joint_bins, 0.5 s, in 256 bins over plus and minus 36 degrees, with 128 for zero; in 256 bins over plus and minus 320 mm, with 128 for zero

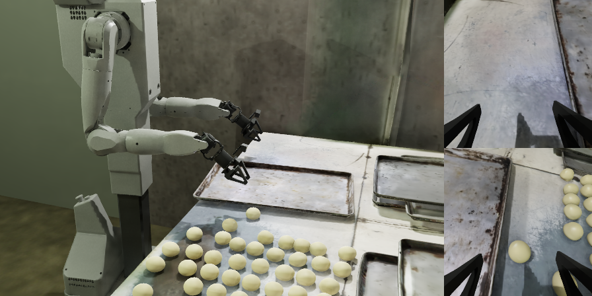R joints 6 -9 -1 98 1 -41 0, 595 -305 148, 78 -11 -62, 0 -99 17, 89. L joints -6 10 0 -97 0 40 1, 592 290 132, 77 6 -63, -4 -99 -14, 89. Torso joints -100. Base. Camera 790 -1945 881, -16 92 -34, 98 17 0

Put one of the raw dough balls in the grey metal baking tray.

128 128 128 128 128 128 128 253 128 128 128 128 128 128 128 253 128 137 132 132
